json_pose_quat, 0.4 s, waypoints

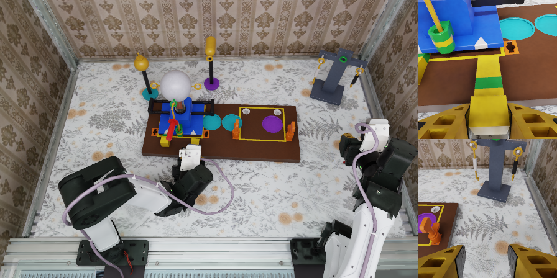R 256 -369 213, 91 -3 -41, -3 -100 1, 35. L 278 80 51, 90 -6 -44, -8 -100 -3, 26. Camera -171 2 959, 50 3 -87, 0 -100 -3
{"right": {"position": [0.256, -0.369, 0.213], "rotation": [0.011, 0.841, -0.012, 0.541], "gripper": 0.035}, "left": {"position": [0.278, 0.080, 0.051], "rotation": [0.007, 0.848, -0.043, 0.529], "gripper": 0.026}}

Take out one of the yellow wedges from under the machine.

{"right": {"position": [0.255, -0.365, 0.217], "rotation": [0.000, 0.843, -0.007, 0.538], "gripper": 0.036}, "left": {"position": [0.247, 0.017, 0.078], "rotation": [-0.013, 0.847, -0.025, 0.531], "gripper": 0.000}}
